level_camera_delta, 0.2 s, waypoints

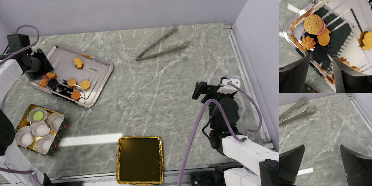R 264 671 317, 9 18 98, 99 8 -11, 83. L -428 714 404, -21 87 45, 86 -6 51, 54. Camera 790, -2 92 39, 100 2 0

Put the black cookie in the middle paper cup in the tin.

R500500500 L502503492496493499501
